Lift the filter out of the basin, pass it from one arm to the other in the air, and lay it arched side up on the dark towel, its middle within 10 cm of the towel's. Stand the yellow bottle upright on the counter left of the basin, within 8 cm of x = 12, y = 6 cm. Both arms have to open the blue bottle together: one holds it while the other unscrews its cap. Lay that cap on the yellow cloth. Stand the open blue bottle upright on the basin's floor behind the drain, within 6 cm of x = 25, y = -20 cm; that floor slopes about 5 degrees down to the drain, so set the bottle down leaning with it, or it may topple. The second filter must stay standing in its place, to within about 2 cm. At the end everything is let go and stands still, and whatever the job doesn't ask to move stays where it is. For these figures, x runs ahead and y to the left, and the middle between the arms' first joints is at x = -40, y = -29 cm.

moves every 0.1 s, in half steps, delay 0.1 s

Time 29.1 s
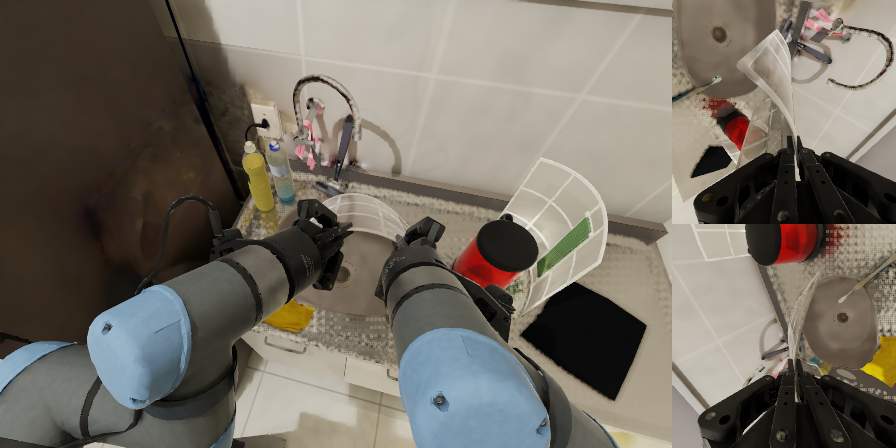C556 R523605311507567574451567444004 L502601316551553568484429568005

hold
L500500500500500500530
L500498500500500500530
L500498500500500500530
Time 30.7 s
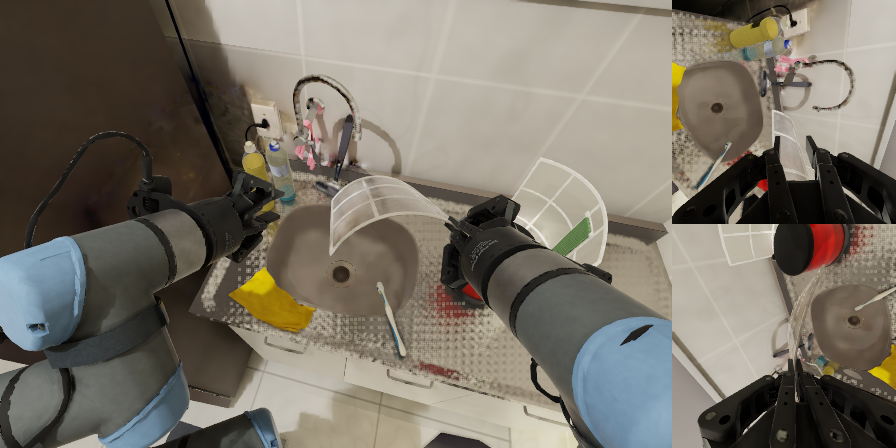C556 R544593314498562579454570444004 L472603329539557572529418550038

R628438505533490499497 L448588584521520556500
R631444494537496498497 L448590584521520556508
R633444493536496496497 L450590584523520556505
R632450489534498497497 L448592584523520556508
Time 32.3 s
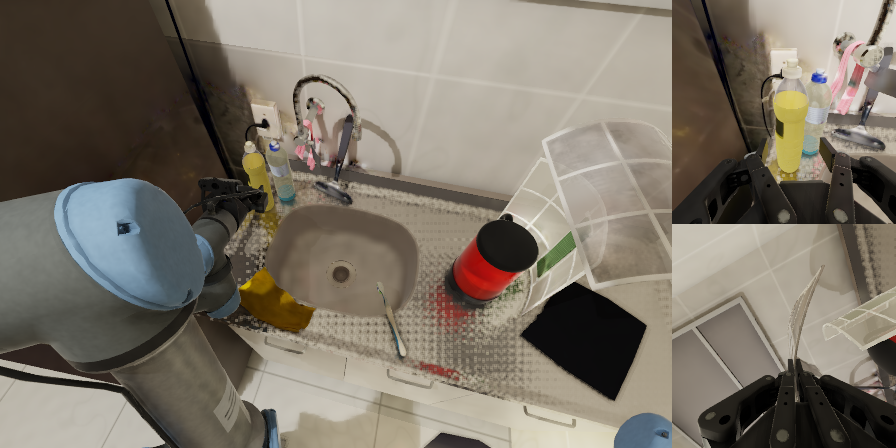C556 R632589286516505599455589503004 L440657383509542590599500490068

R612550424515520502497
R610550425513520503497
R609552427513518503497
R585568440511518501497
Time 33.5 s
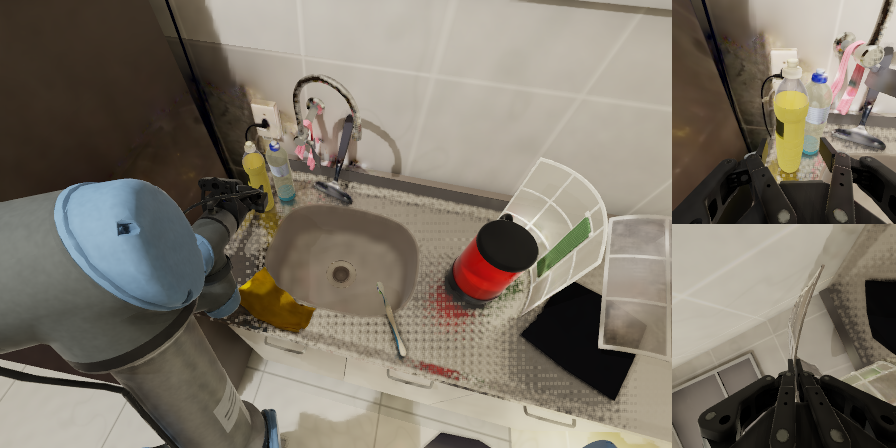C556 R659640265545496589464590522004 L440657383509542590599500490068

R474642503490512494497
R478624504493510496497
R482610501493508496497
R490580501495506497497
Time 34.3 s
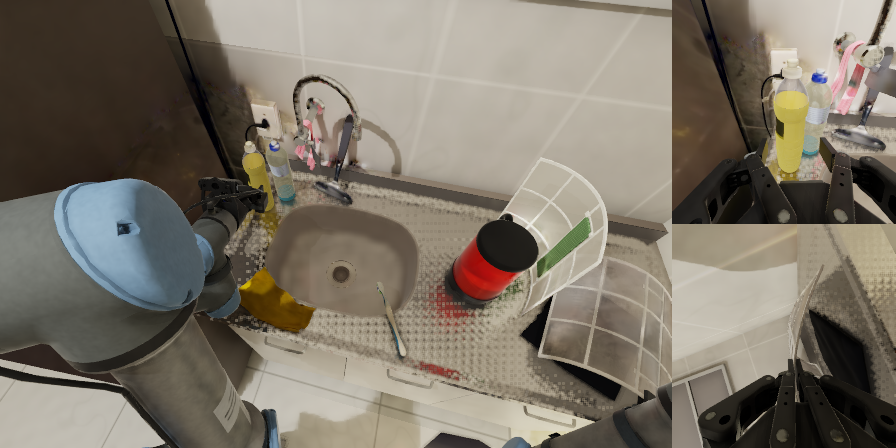C556 R653676265553500585470594518004 L440657383509542590599500490068

R498522499
R498510501
R500506500
hold
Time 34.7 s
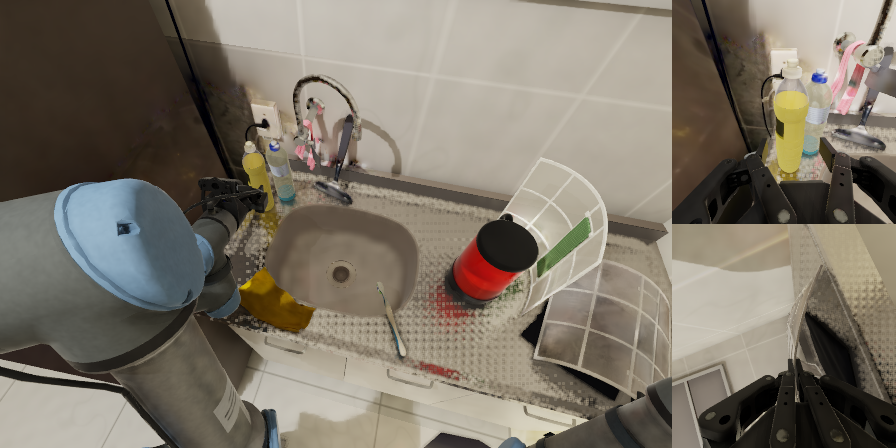C556 R653679265553500585470594519004 L440657383509542590599500490068

hold
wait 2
R500500500501500502529 L501502510
R499500498501500502529 L501506518
R496500493500500500528 L505514540
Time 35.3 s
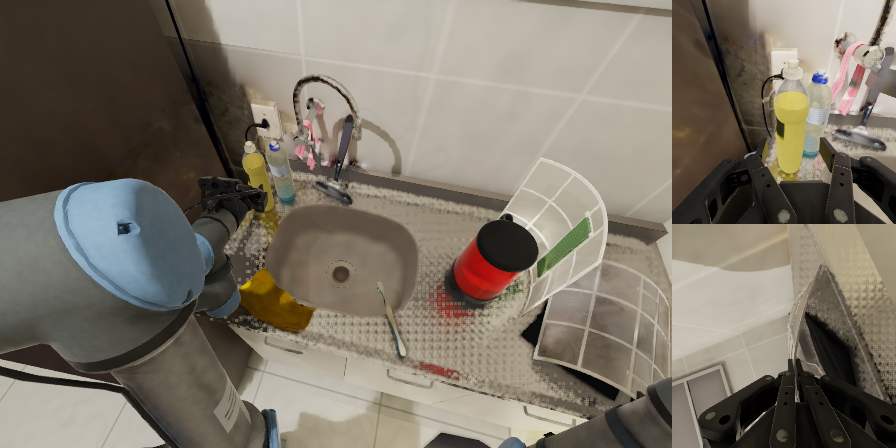C556 R653679265553500585470593519011 L440657384509542590599501490068

R492500486500500500514 L508520554
R487500476493500504500 L510518559
R486500471486500510500 L508516554
R487498468477500514500 L508512544
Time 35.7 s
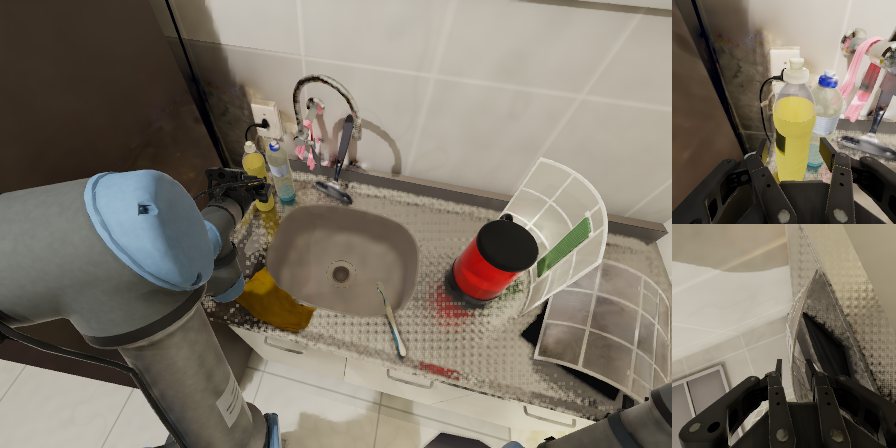C556 R651679262553503585468593516032 L441660393509542590599501490068

R490496470475500515500 L506510538
R494494477480500512500 L506506523
R496494485486500508500 L504504514
R498498494495500503500 L503502505499500498460
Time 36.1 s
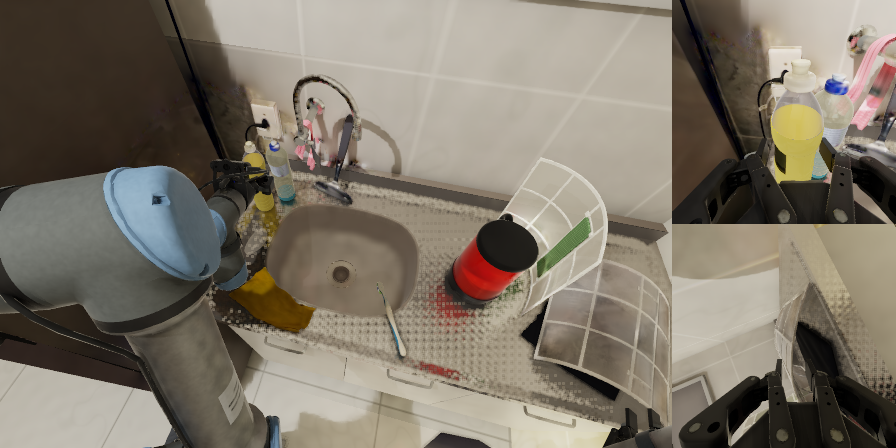C556 R650679257552519584461592504032 L441661399509542590599501490068

R499498496 L503502503499500498460
L502502501499500498460
L502504499498500501460
L502504499498500501460
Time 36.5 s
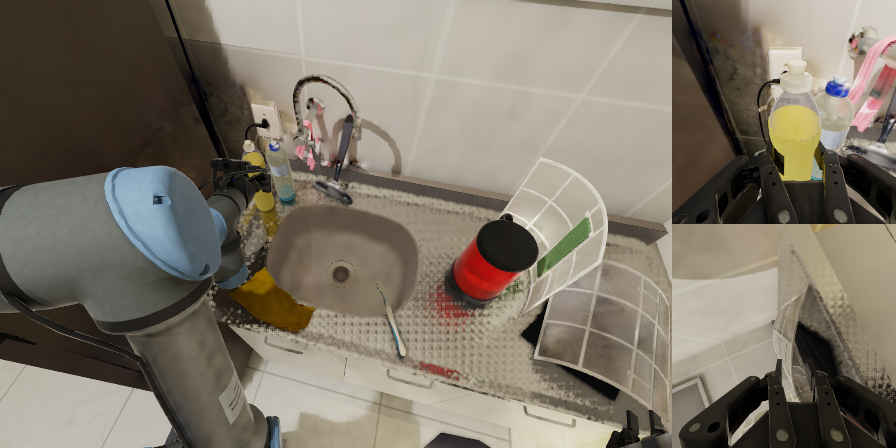C556 R650679256551521583460592502032 L442660400509542590600500490050

L502504499498500501460
L500502500500500500460
hold
L500488492
L498476486
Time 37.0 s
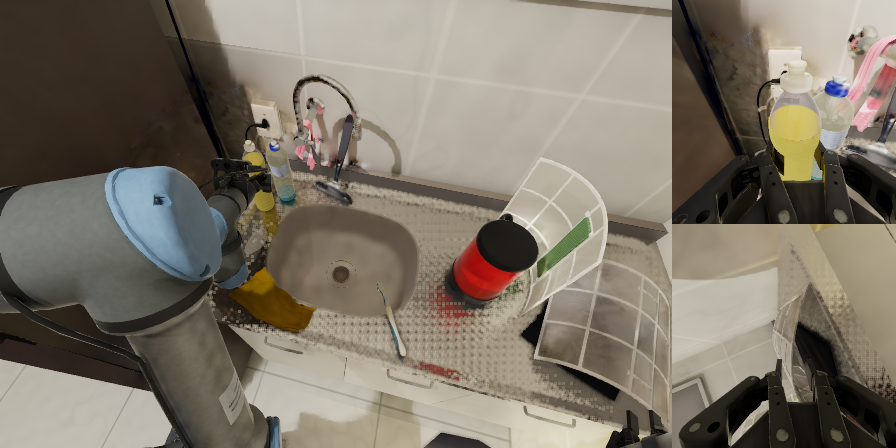C556 R650679256551521583460591502032 L442660400509542590600500490050

L489468458500490500490
L482472434500480500490
L475484407500468500490
L475492399502464499490
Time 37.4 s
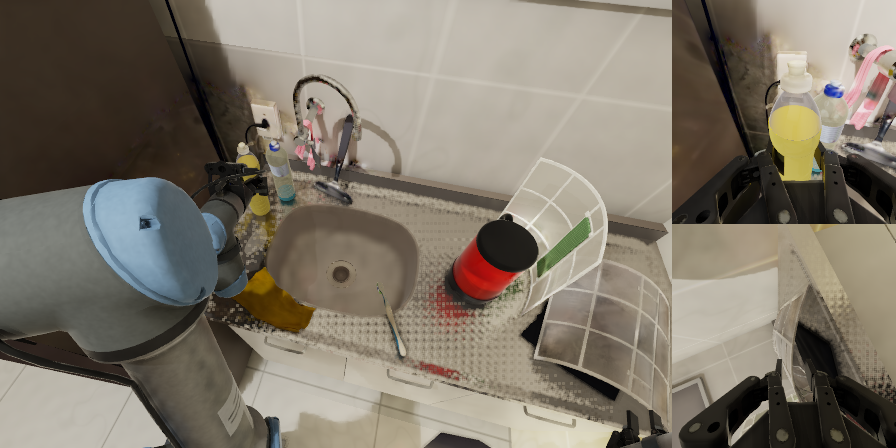C556 R650679256551521583460591502032 L439656391501543590600500498050

L476504409502468499490
L480510427502476499490
L490518455500488500490
L497524472500494500490
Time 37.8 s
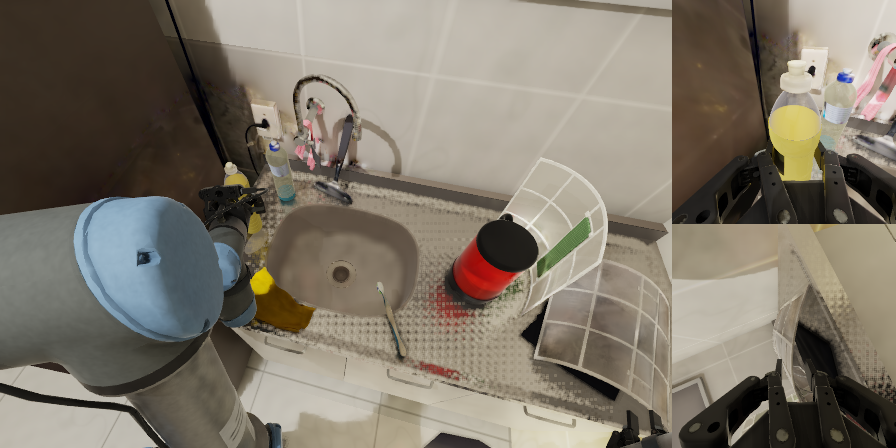C556 R650679256551521583460591502032 L435657376485543589599500517050

L499522490
L500518494
L501506496
L501504498
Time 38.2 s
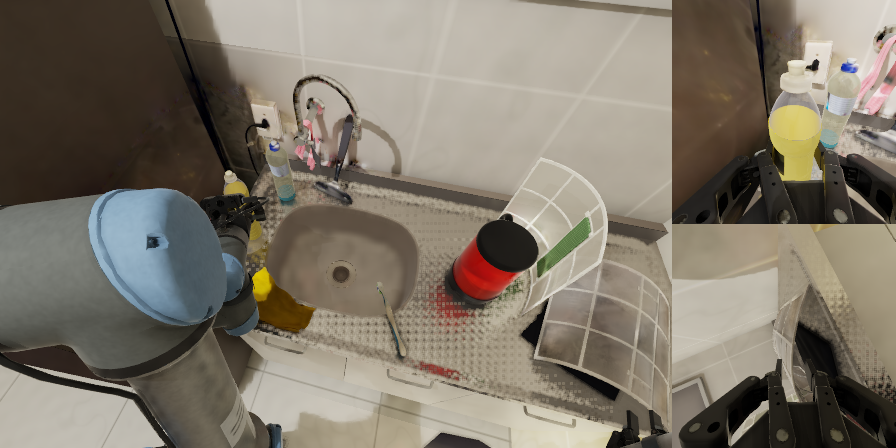C556 R650679256551521583460591502032 L435660374483542589598500518050

L499504498
hold
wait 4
L501504498500500500522
L501502498500500500522
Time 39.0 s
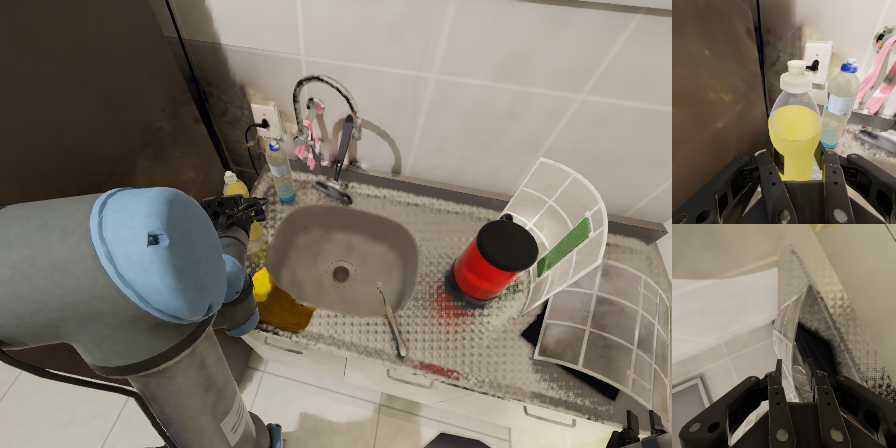C556 R650679256551521583460591502032 L435660374484542589598500518050

L501502498500500500522
L501502498499500498516
L503500487
L505498474
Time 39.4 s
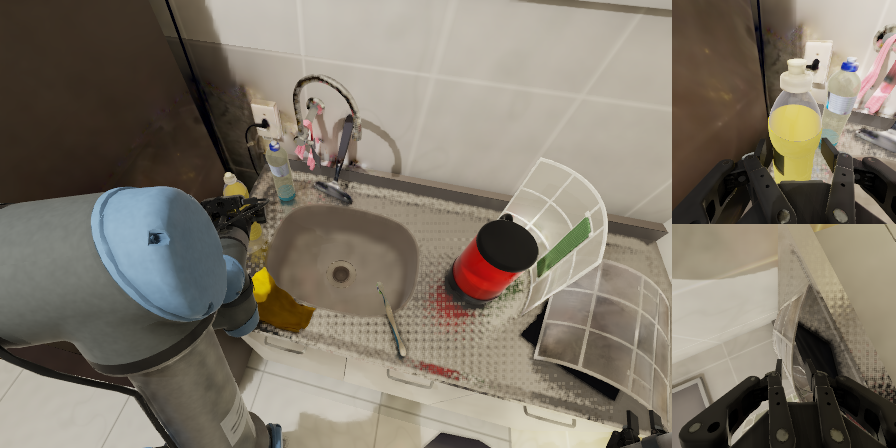C556 R650679256551521583460591502032 L435661373484542589598500518071

L509496448
L514494428
L540494440
L562492463
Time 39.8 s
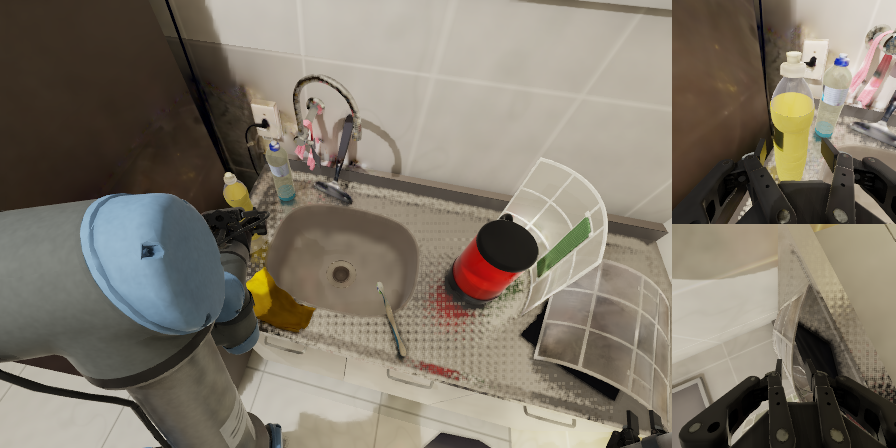C556 R650679256551521583460591502032 L437661364484543589598500518071

L590492496498500501500
L599490513
L589490546
L567494565
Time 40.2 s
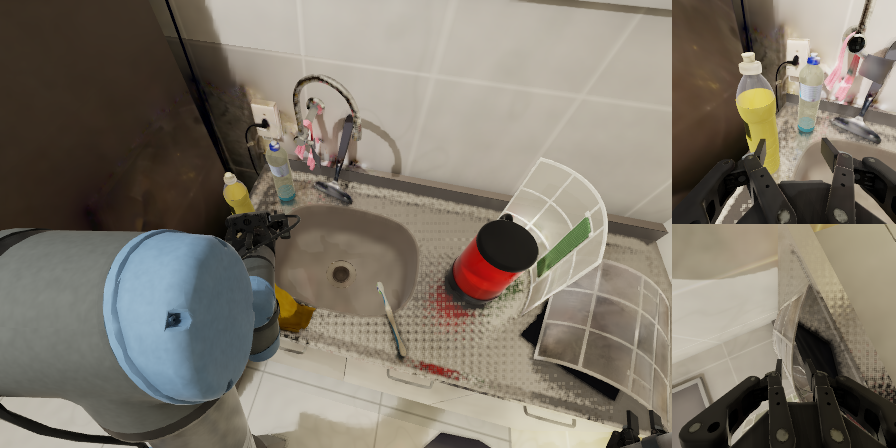C556 R650679256551521583460591502032 L452659363484544589598500518071

L539498593
L526500605
L517498609
L515500604
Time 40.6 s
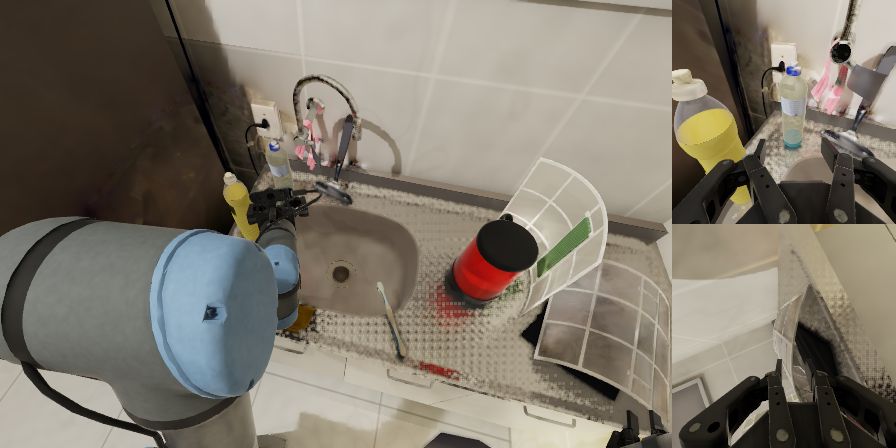C556 R650679256551521583460591502032 L460659379484543589598500518071

L512500575
L508500554
L504500522
L503500510
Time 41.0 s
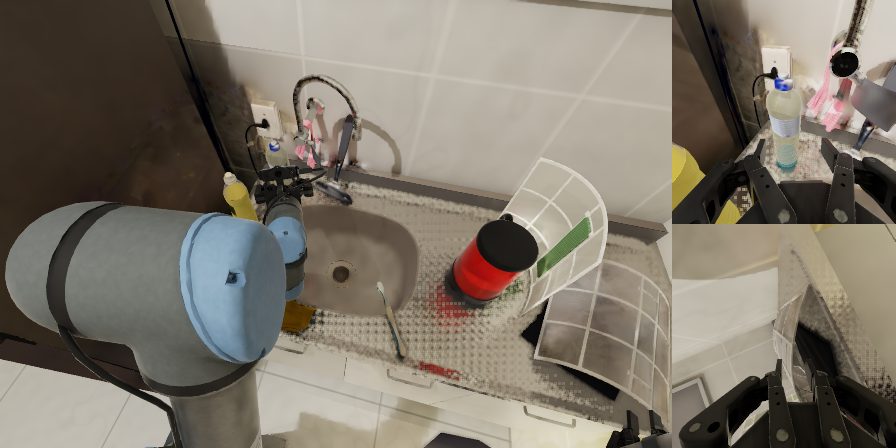C556 R650679256551521583460591502032 L462659392484543589598500518072

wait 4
L495502512
L490502523
L479502551
L473502567
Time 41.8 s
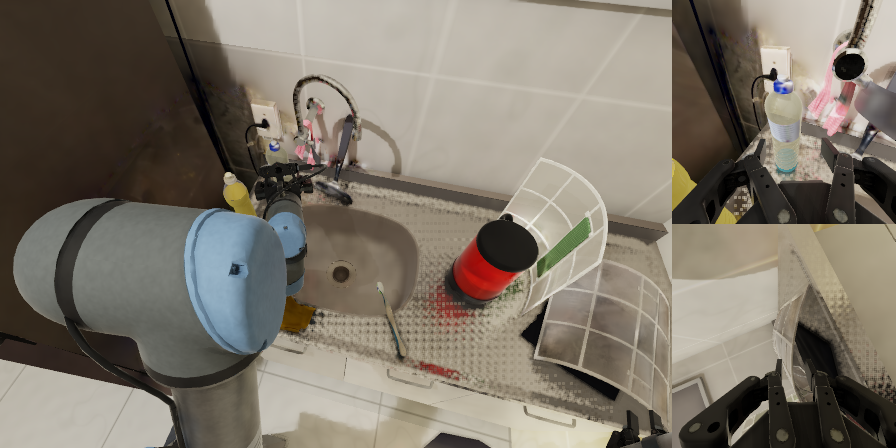C556 R650679256551521583460591502032 L461659395484543589598500518072

L473502569
L481500559
L488500540
L493498527
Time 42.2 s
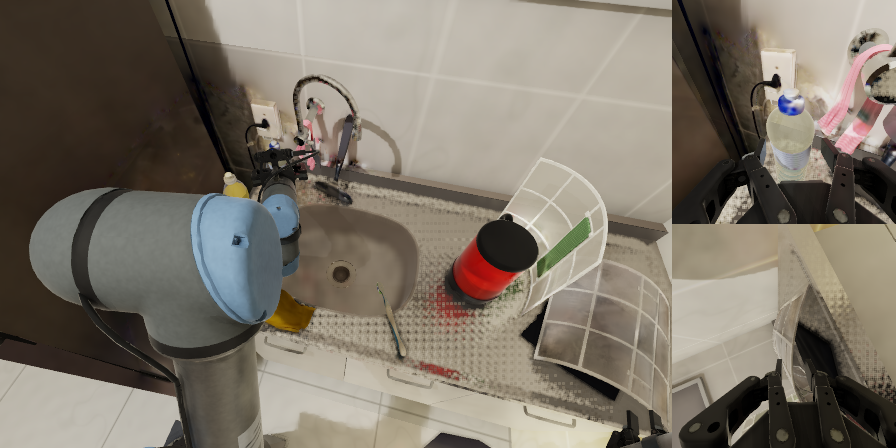C556 R650679256551521583460591502032 L457659406484543589598500518072

L495498512500502500460
L498496507500502500460
L497498505500502500460
L499498502500500500460
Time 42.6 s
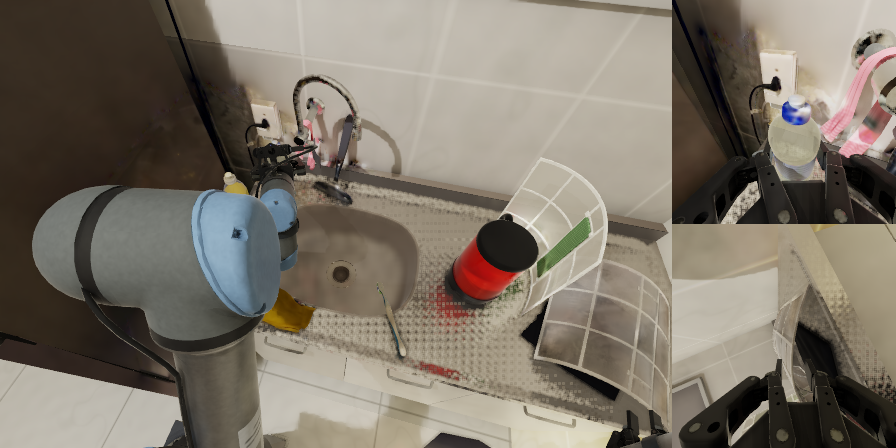C556 R650679256551521583460591502032 L456659409484543589598500517053

L499498502500500500460
L498498501500500500460
L500498500500500500460
R502488499495500505500 L504488493
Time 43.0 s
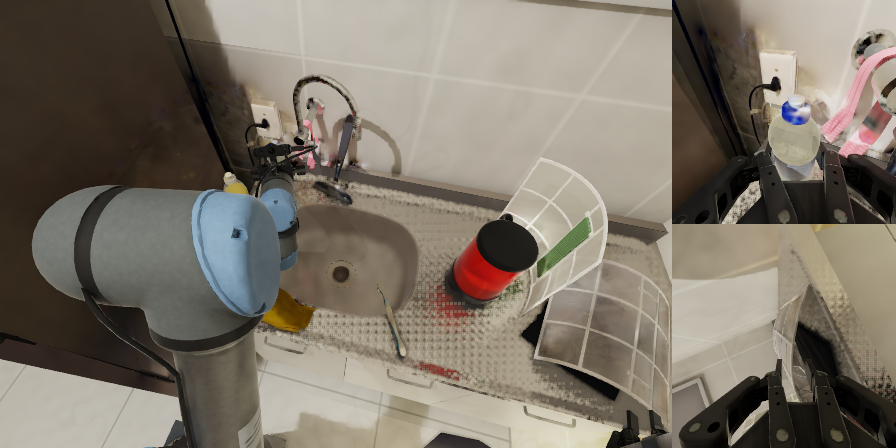C556 R650679256551521583460591502032 L456659409485544589598500517051

R502478501492500508500 L508480485
R506454500484500517500 L521468461502502501490
R508440500477498523500 L532466444502504501490
R497430511472492528500 L547468421504510501490
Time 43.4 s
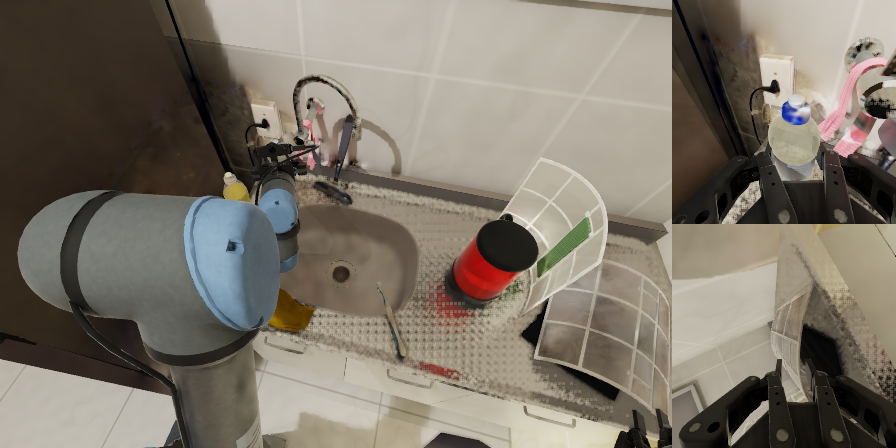C556 R651674257549530581453588496032 L458656405485543589599500517051

R486436525473486530500 L553476411506514500490
R457452557473476530500 L559482403506518500490
R441460580471466533500 L558482401506516500490
R417470593473464530500 L558480401506516500490
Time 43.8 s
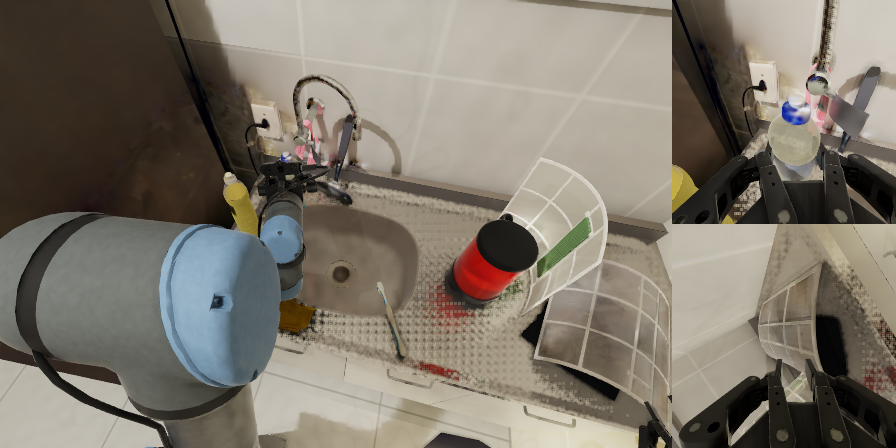C556 R646664263533553578438575475032 L468652389492540591600500508051

R412472588472466526500 L558482401508516500490
R392482575474476519500 L557488412507520502490
R383484567475484513500 L555494421505524503490
R369492554475492509500 L552510447501532504490
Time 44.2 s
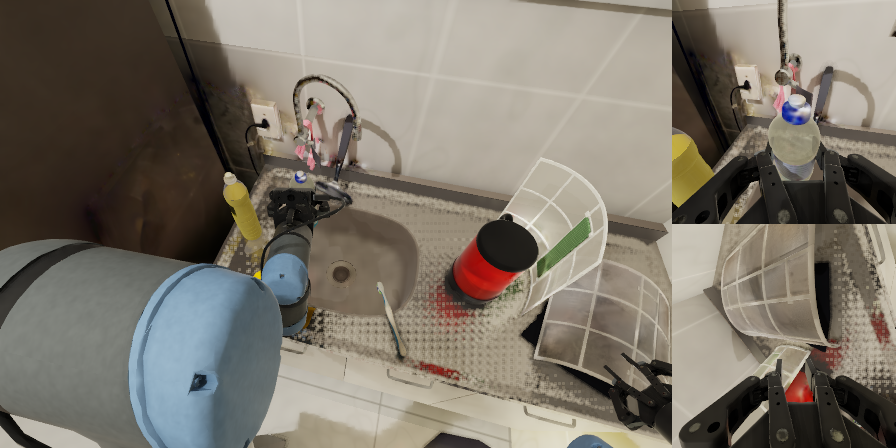C556 R629660278509570571435558451032 L478649372502536593600501497051

R365494551474494505500 L548522462499538504490
R364496547476494504500 L543536484498544507490
R362494550476494504500 L541542489498546509490
R364496547476494504500 L539548498498548507490
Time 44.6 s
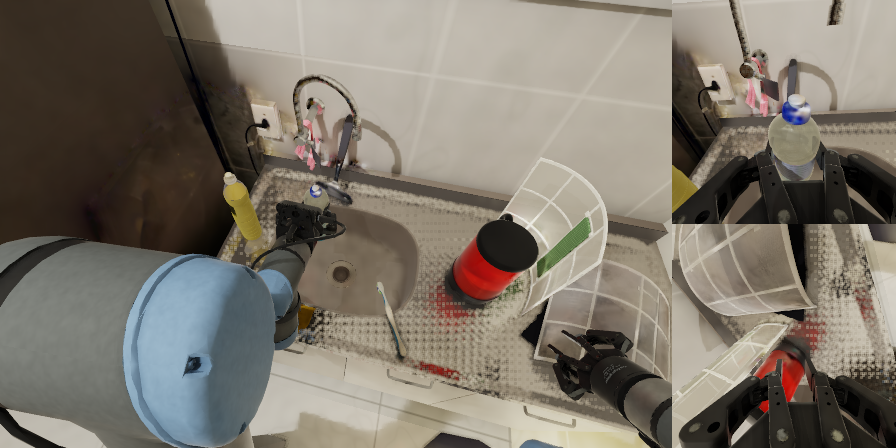C556 R604659287503580560435547440032 L487653366524537590596504473051

R363492551476494502500 L539550498498548507490
R365494551476494502500 L536554503499548504490
R365494553476496504500 L536556505499548504490
R372498563478498504500 L534560510500546500490
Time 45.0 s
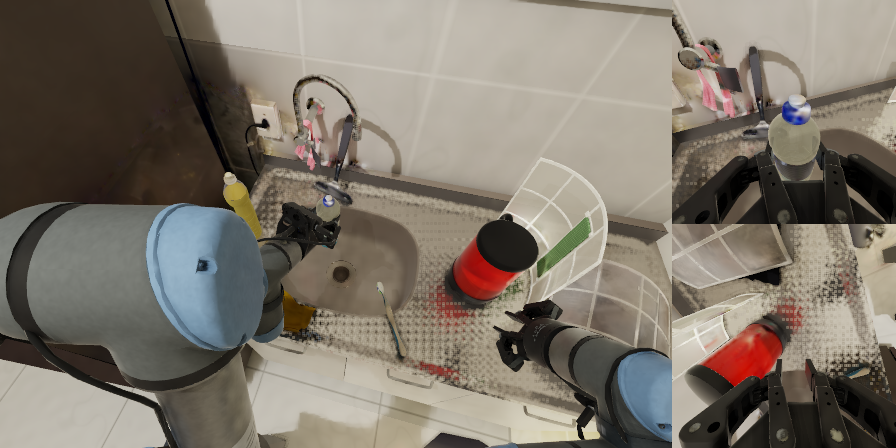C556 R580658296499589546437535431032 L494662366548540578583507445051

R379502574480498501500 L536562511500546500490
R390506590483498498500 L535564513500546500490
R398510598483498498500 L534562512500546500490
R402512605485500498507 L532562512502546499490
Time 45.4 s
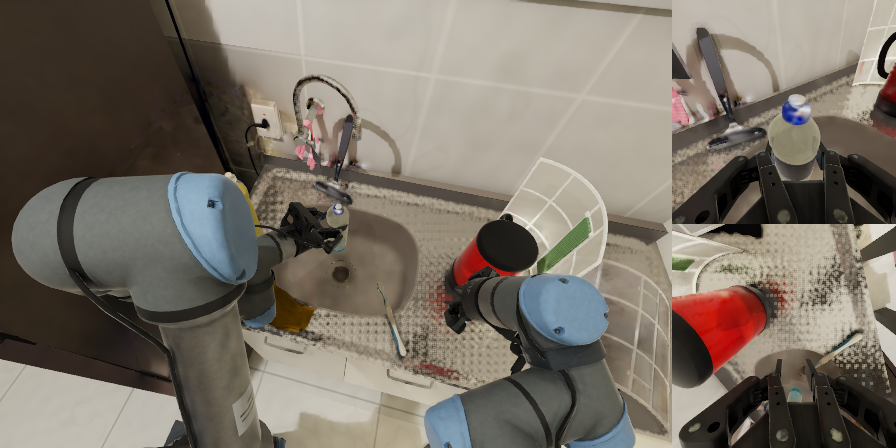C556 R558658310498594535437526427032 L500674368569540561564507423051

R402512607485500498507 L532564512502546499490
R402514607485502498509 L532562512502546499490
R405514608485502498500 L532558510500542500490
R403514609485500498505 L523542508500532500490
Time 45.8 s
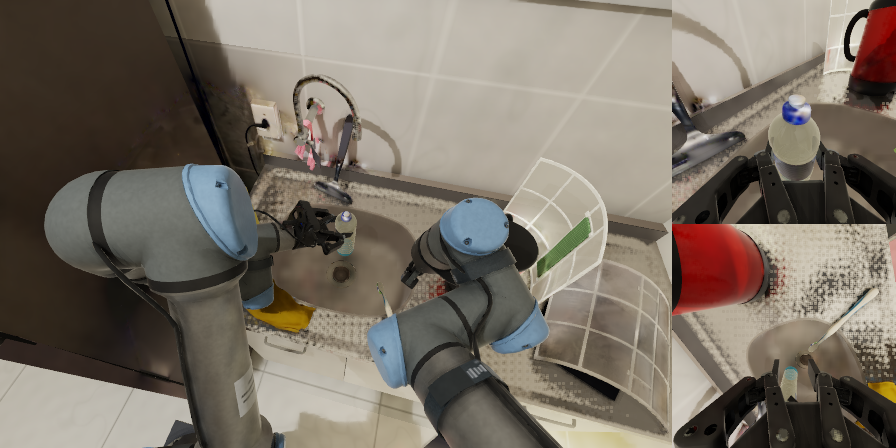C556 R540660329499597526437520425041 L506685370583539538539507408051

R403514609485500498500 L516528506500522500490
R403514609485500498505 L509512502500510500490
R402514607485502498500 L504506499
R406514604485500498505
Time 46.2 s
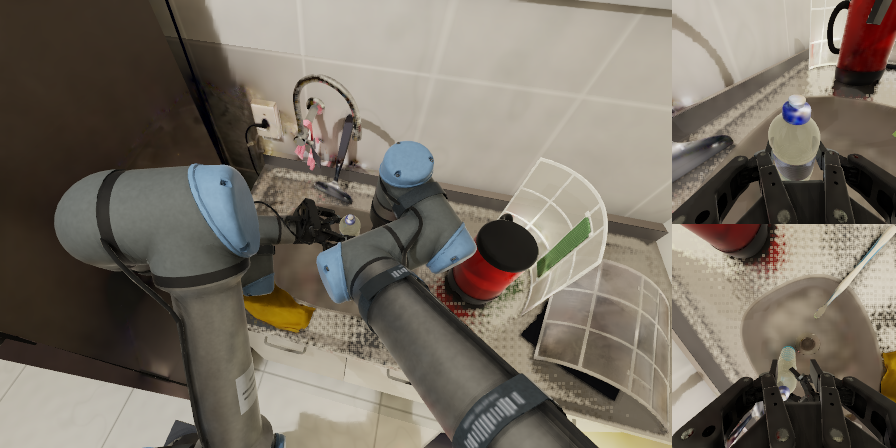C556 R523662349501599517437514423046 L509690371588540528527507404051

R409514601485500498500
R433512576489500499500
R452510552494500500500
R479506520
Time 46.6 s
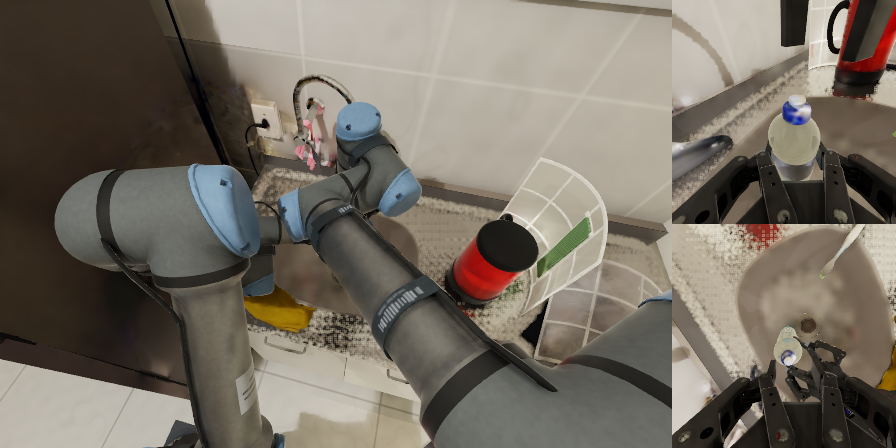C556 R509664365502600509437508423049 L509690371588540528527507404051

R488504509
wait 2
R501510502
R502518501
R507538504500500500494
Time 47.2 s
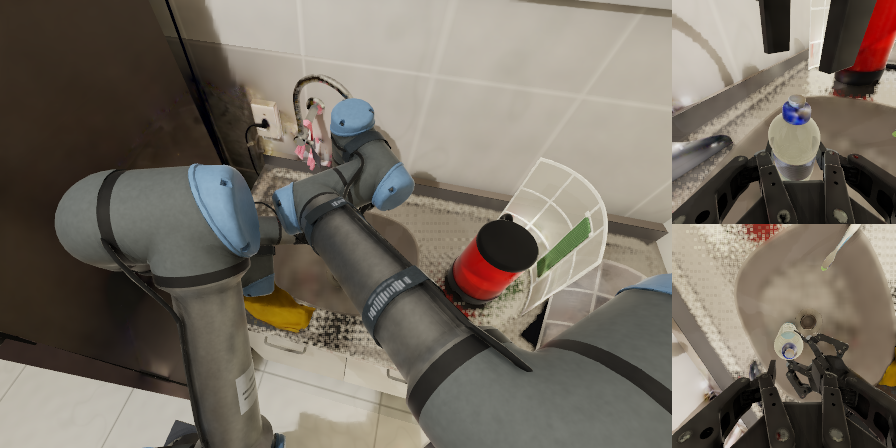C556 R507665368502600508437508423049 L509690371588540528527507404051

R510554506498500501494
R510558506498500501493
R505554505
R504538501
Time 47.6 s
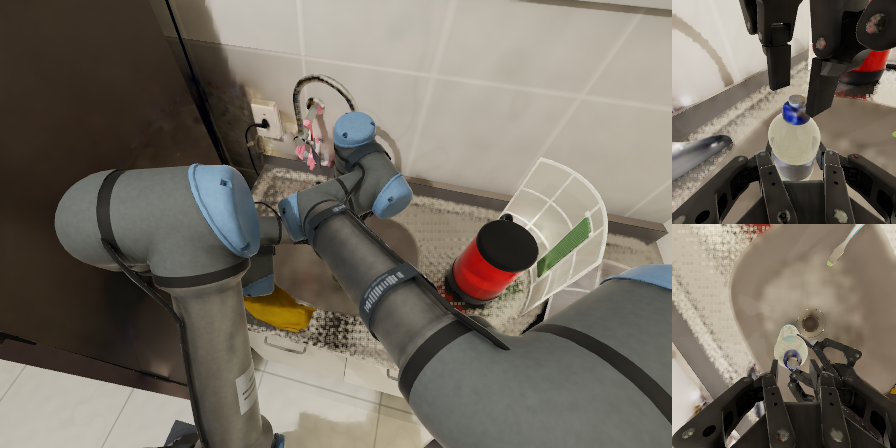C556 R508673368501600508437507423043 L509690371588540528527507404051

R502526501
R502512499499500498460
R502508501499500498460
R502504499499500498460
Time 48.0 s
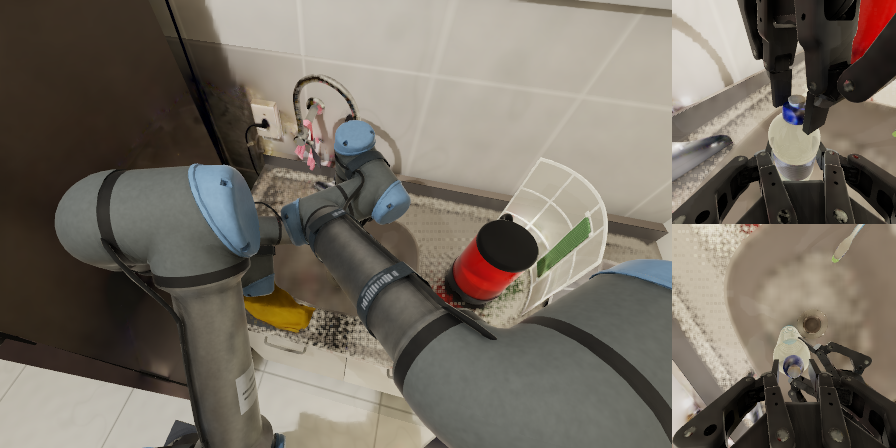C556 R508677369502600508437507423035 L509690371588540528527507404051

R500504500500500500472
R500504500500500500472
R500502500500500500472
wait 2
R500502500499470498490
R500502500498440494490
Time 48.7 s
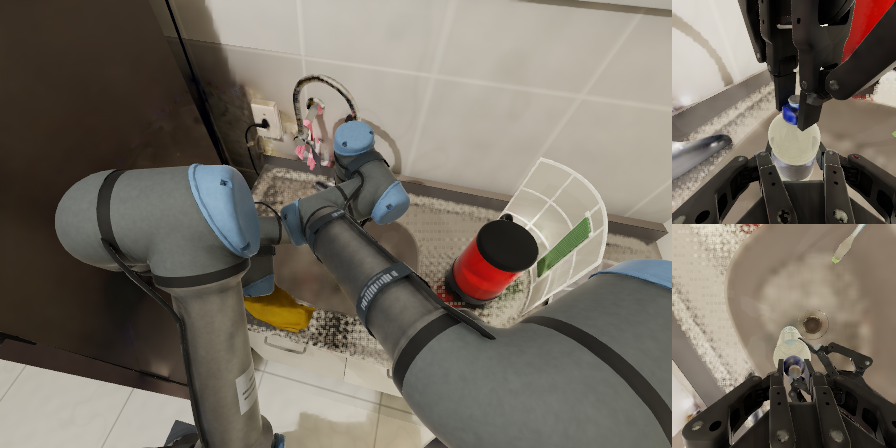C556 R508678369502600508438507422028 L509690371588540528527507404051

R500502500498404492490
R502502499497390490490
R500500500497378490490
R500500500497376490490
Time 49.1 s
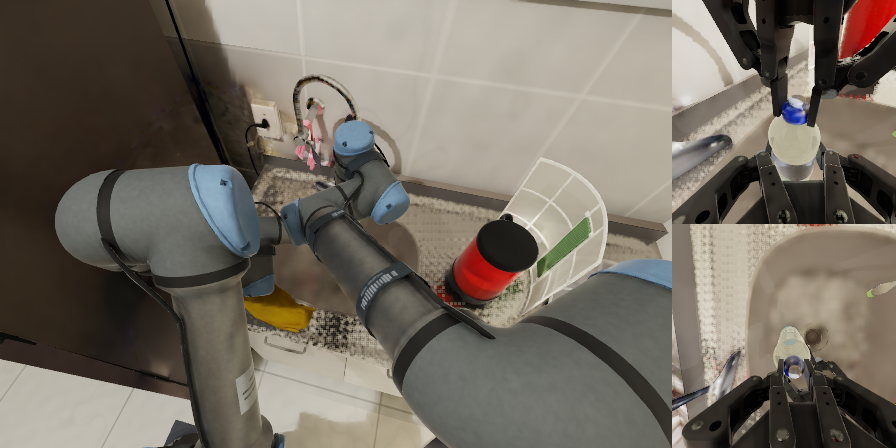C556 R508678369502600508492508401028 L509690371588540528527507404051

R501498502497376490490
R501498502497376490490
R501496502497376490490
R501494502499374490490
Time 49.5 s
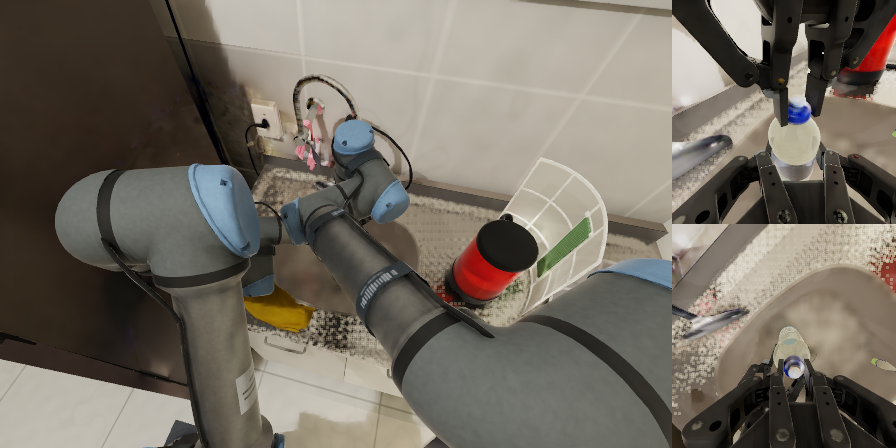C556 R508677369502600507566504425028 L509690371588540528527507404051

R501496502499374490490
R500496500499374490490 L502496499
R500498500497376488490 L502496499
R500496500497376488490
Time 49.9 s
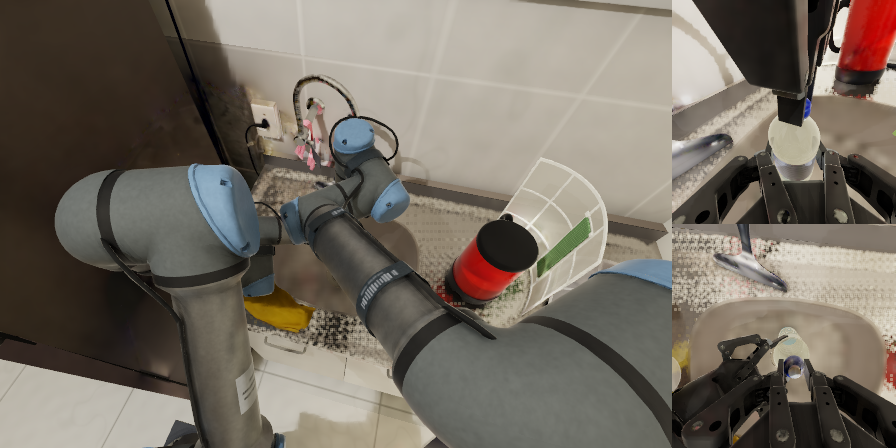C556 R508677369502600508600498495028 L509690371587540528527507404051

R500492500497382490490
R498488501498386492490
R498480499498414494490 L502502499
R498472499499438496490 L502508499
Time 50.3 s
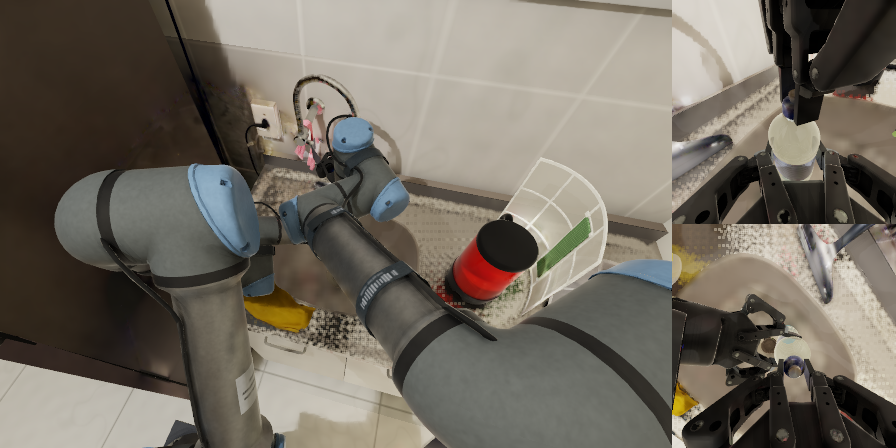C556 R508676368502600508577493564028 L509690371588540528527507404051

R498468499501472498490 L502518499
R498470501502488499490 L501526502
R498478501 L501524502
R500484500 L500518500
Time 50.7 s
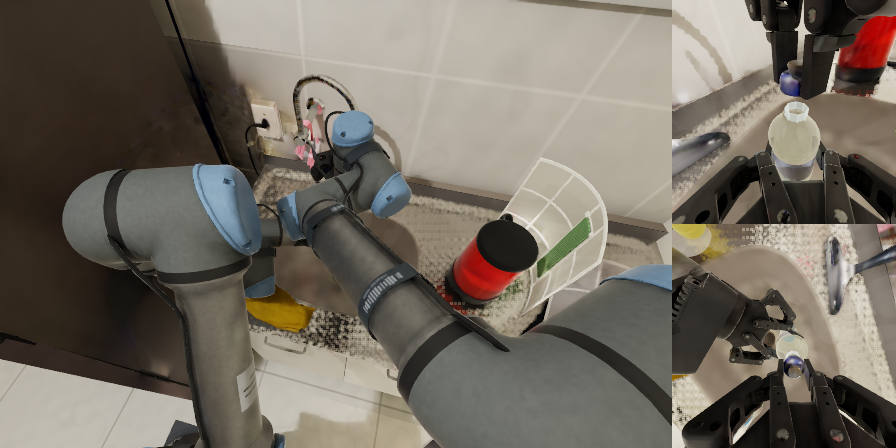C556 R508671368502600508563492578028 L509693371588539528527508404051

R500488500 L500510500
R499492502 L500506500
R499494502
R499496502
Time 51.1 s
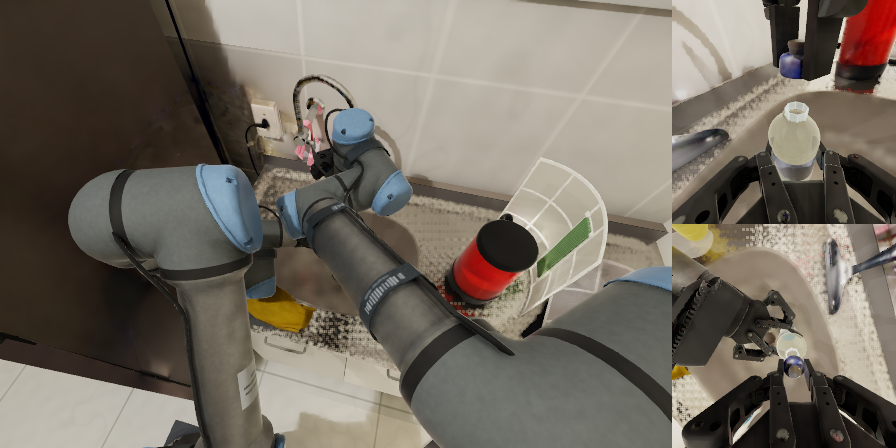C556 R508670368502600508563492577028 L509694371588539528527508404051

hold
hold
R498498484500494500490 L500504500
R498498469500488500490 L500506500
R494502433500472500490 L500506500500500500527
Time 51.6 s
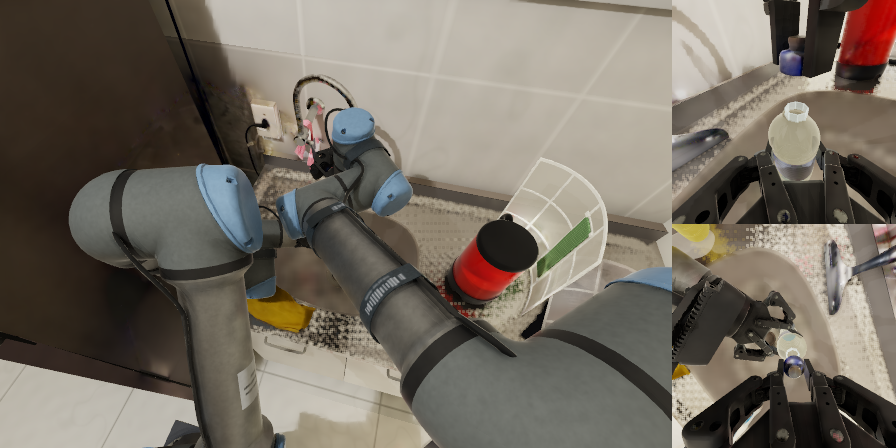C556 R508670367502600508561492579028 L509694371588539528527508404051

R492504409500462500490 L498506499500500500527
R488508387502460506490 L498506499500500500527
R486508388503466512490 L499502498500500500520
R485514384504476524490 L491494498499498498460
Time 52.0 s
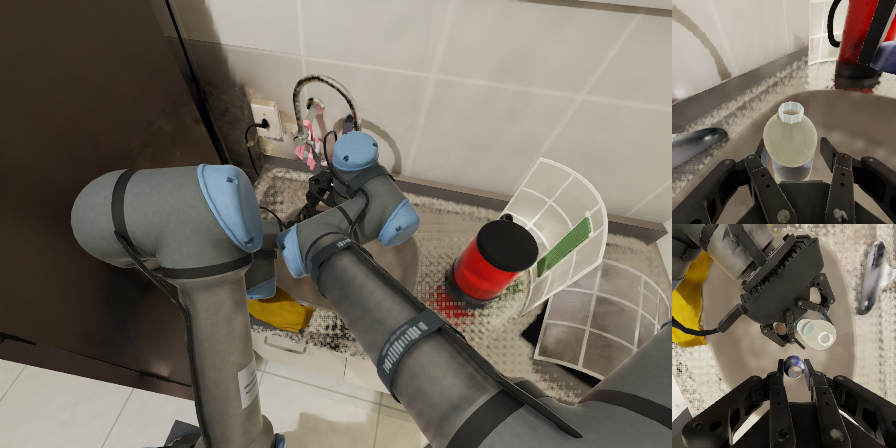C556 R506671350498600509544493590028 L509695371588539528527508404074

R483516382504482532490 L484488496500496500460
R483520382505486536490 L464472491500494500460
R481520385505486534490 L453462486500492500460
R472522398504488530490 L446446485500490500460
